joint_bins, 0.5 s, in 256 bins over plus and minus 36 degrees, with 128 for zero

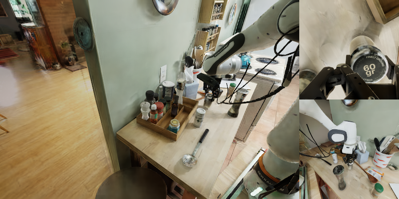R joints -14 6 -14 -135 4 142 69, 454 -239 82, 1 0 -100, 98 -18 1, 55. Camera 37 566 629, 66 -49 -57, -59 -81 0

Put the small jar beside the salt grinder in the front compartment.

128 117 132 128 126 118 134 42
